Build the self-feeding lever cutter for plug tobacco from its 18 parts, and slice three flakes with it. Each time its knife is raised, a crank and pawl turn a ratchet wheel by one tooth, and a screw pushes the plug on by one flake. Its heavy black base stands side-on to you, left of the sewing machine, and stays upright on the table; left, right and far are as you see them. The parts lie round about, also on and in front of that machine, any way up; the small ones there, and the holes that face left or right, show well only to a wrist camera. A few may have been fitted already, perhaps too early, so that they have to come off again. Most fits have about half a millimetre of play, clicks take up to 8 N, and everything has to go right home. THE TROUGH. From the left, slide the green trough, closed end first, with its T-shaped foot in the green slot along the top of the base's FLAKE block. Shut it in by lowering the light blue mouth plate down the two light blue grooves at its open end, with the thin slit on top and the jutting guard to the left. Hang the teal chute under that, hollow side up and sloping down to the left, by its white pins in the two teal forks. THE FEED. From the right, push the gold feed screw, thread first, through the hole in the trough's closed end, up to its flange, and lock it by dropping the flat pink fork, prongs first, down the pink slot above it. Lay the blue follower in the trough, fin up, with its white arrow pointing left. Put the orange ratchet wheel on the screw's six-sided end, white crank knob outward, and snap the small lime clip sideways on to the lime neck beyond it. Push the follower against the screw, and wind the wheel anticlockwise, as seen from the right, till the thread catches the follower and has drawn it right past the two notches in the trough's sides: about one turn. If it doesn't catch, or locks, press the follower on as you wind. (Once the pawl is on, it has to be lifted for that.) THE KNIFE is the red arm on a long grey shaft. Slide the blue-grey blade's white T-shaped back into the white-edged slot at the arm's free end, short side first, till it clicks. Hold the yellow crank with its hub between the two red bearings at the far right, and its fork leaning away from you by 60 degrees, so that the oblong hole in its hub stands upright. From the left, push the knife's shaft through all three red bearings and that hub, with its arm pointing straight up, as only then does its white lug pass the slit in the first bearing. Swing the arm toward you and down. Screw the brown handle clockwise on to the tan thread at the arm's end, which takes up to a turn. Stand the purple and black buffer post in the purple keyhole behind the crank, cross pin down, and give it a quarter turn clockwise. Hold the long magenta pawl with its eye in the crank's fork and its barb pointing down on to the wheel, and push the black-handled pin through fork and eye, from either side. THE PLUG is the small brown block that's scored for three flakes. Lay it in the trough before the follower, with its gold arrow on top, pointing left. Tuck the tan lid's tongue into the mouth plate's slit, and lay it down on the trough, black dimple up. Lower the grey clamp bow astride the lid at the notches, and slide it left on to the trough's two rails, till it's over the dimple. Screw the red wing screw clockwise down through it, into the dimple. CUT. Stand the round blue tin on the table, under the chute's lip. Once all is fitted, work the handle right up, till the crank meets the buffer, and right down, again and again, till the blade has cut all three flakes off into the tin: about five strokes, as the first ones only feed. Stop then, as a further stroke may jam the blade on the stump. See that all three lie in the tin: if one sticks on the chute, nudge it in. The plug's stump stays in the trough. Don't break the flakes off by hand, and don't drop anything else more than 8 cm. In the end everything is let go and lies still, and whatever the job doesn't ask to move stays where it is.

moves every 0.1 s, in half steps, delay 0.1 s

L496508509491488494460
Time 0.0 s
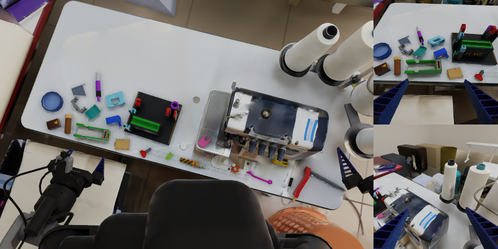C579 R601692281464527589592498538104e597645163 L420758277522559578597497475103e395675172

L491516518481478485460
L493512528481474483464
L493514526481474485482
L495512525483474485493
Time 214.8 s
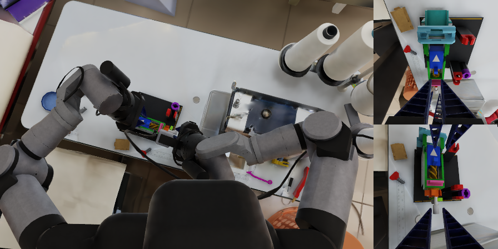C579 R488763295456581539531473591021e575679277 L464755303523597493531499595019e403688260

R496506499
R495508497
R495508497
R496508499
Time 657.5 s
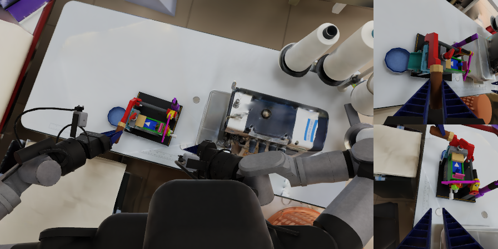C579 R495756277431567528519480596021e601677261 L445757295559561553580444477021e377673213

L498508498507498497490
L498506500507498497490
L498506500507498497490
L498508498507498497490
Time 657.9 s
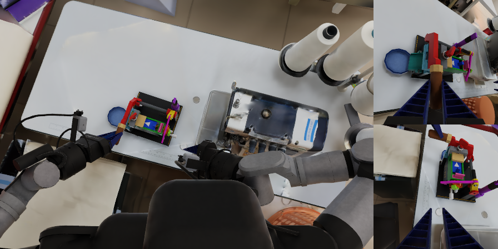C579 R495756277431567528519480596021e601677261 L445759294559558556579444474021e380679207

L498504500
hold
hold
hold
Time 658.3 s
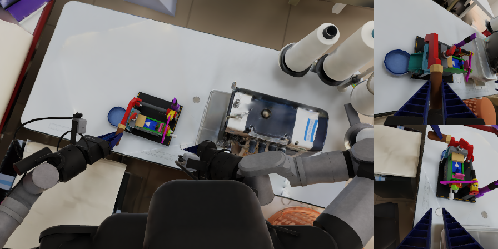C579 R495756277431567528519480596021e601677261 L445759294560556558578444473021e380679207

hold
L501484508485500505490
L506474513475500507490
L505474513483502509490
L505470515479502510490
L506464521469502510490
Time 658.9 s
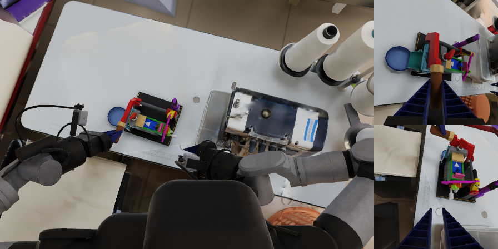C579 R495756277431567528519480596021e601677261 L445755296556568547581444485021e376667221

L509460529468502512490
L510462531468502514490
L510464533468502514490
L511466535468500512490
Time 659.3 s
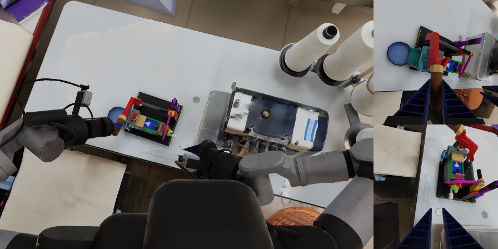C579 R495756277431567528519480596021e601677261 L447748301549583527586450498021e378663235

L511470537467500510490
L511470539465500511490
L514474542466500512490
L514476542466500512490
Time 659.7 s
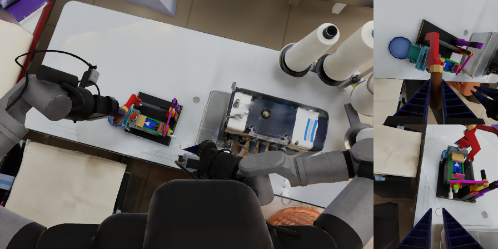C579 R495756277431567528519480596021e601677261 L449742307542591503590458510021e387668252

L511482539469500510490
L511486537475498509490
L510490533477498508490
L510490531479498506490
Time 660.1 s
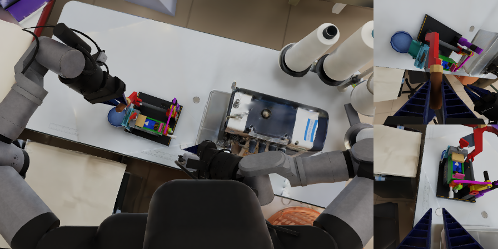C579 R495756277431567528519480596021e601677261 L451740313536592486593467516021e398669266

L506494519489498504490
L502498510
L496506489517498495490
L491510473532498488490
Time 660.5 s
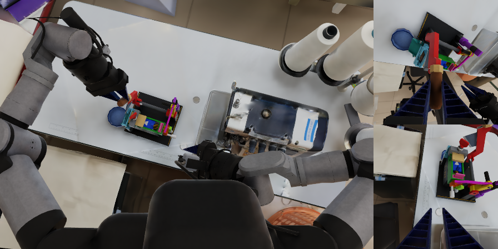C579 R495756277431567528519480596021e601677261 L451739315535592484593468518021e402669268

L486516460536502487490
L488520459535502489490
L489522461535500489490
L489526461536500487490
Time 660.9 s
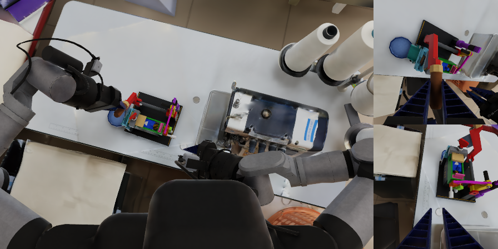C579 R495756277431567528519480596021e601677261 L449742308543590508590456508021e386667250

L491528465534502488490
L492528467533500490490
L493530471533500490490
L491530473530500488490
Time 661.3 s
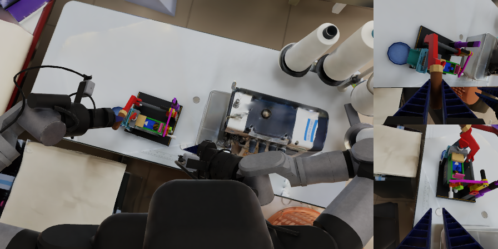C579 R495756277431567528519480596021e601677261 L447747301550582529586449495021e377663234

L492532477532498488490
L492532481532498488490
L496520489521498492490
L497516493515496493490
